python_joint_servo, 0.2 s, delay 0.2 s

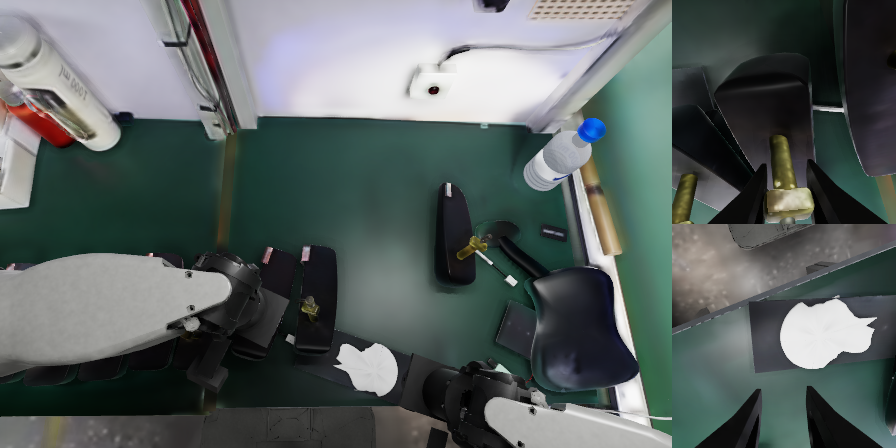R joints -31 -79 74 134 43 8 58, 283 -238 91, 7 17 -98, 34 92 18, 29. L joints 62 36 -93 -114 -34 -33 81, 385 1 104, -1 1 -100, 43 90 0, 26. Camera 328 -104 713, 31 -3 -95, -2 -100 3
right.servo_j([-0.545, -1.384, 1.290, 2.342, 0.745, 0.142, 1.007])
right.gripper.move(0.029)
left.servo_j([1.076, 0.626, -1.627, -1.994, -0.598, -0.584, 1.407])
left.gripper.move(0.026)

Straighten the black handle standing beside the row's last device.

right.gripper.move(0.030)
left.servo_j([1.060, 0.639, -1.593, -2.015, -0.566, -0.359, 1.446])
left.gripper.move(0.000)
